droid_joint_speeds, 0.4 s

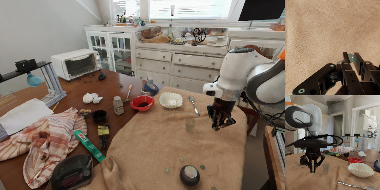R joints 4 -2 -11 -165 -5 162 -54, 349 -35 65, 0 -1 -100, -79 62 0, 16. Camera 387 525 529, 45 -72 -52, -86 -52 -3

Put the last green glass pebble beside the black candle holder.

[0.07, -0.05, 0.05, 0.02, 0.00, -0.07, 0.12, 1.00]
